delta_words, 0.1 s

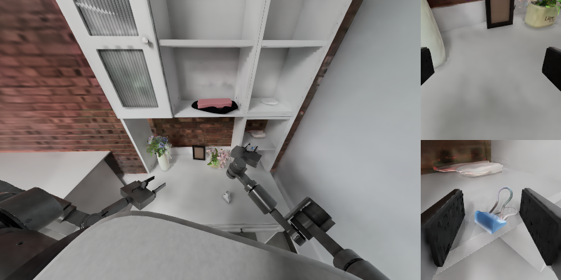R 293 526 622, 59 12 80, 81 -1 -59, 45. L -332 661 439, 45 35 82, 87 0 -49, 94. Base. Head 14 37. Camera 803, 0 60 80, 100 0 0

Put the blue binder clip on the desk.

R right 1 down 2 away 1 cw 1 close 1 L right 0 B500500500 E500500
